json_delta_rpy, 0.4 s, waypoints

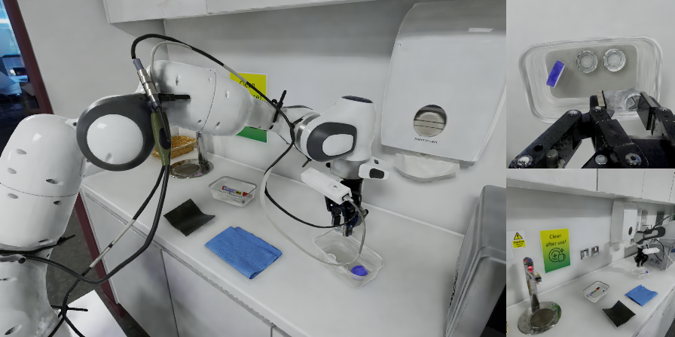R 641 -277 104, 0 -1 -100, 32 95 -1, 37. Camera 46 -538 574, 65 63 -43, 69 -72 -2

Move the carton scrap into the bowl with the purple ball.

{"arm": {"position": {"x": 7.1, "y": -16.9, "z": -57.4}, "rotation": {"roll": 0.9, "pitch": 0.0, "yaw": 0.2}, "grip": 0.00}}
